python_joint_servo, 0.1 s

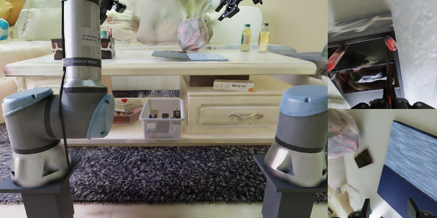R joints -77 -86 -100 -38 111 92, 603 -245 340, 56 51 -65, -70 -12 -70, 56. L joints -89 -106 -70 -89 117 100, 629 348 276, 8 46 -88, -99 14 -2, 6. Camera -554 2 277, 94 1 -33, 1 -100 -1
right.servo_j([-1.337, -1.505, -1.753, -0.658, 1.946, 1.609])
right.gripper.move(0.056)
left.servo_j([-1.554, -1.849, -1.223, -1.546, 2.050, 1.739])
left.gripper.move(0.006)

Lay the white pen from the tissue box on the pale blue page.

right.gripper.move(0.055)
left.servo_j([-1.539, -1.854, -1.136, -1.619, 2.049, 1.756])
left.gripper.move(0.000)
